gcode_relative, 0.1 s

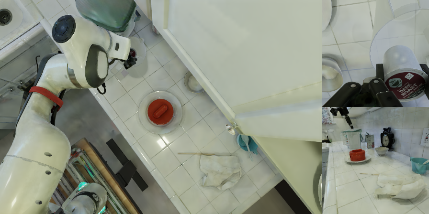R 576 345 245, 35 -8 -93, 18 98 -2, 43. Camera 485 52 1015, 7 8 -99, 77 -63 0

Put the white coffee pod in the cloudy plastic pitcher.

G91 G1 X0.1 Y0.5 Z-3.0 A0.0 B0.2 C0.0 S3.3
